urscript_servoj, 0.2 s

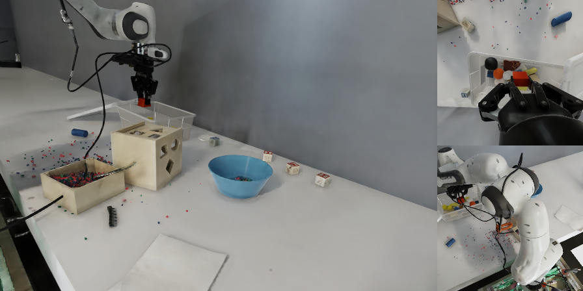R joints 12 18 7 -100 -1 119 13, 611 214 154, 1 3 -100, -13 99 3, 39. Camera 64 -744 360, 68 66 -33, 71 -70 6
servoj([0.2101, 0.3128, 0.1300, -1.7427, -0.0156, 2.0789, 0.2204])
rq_move(142)

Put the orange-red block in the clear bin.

servoj([0.2562, 0.4320, 0.1259, -1.6036, -0.0663, 2.0454, 0.2865])
rq_move(255)
